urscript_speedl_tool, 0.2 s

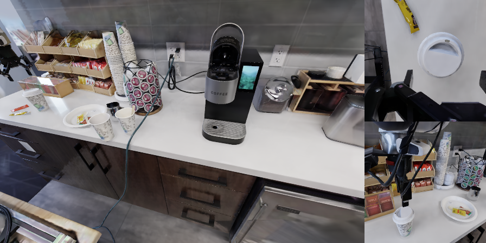R -896 289 796, -4 100 -1, 31 2 95, 87. Camera 495, -2 61 79, 100 3 0

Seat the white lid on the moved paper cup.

speedl(in_tool([0.002, 0.000, 0.009, -0.01, 0.00, 0.00]), a=5)
rq_move(1)
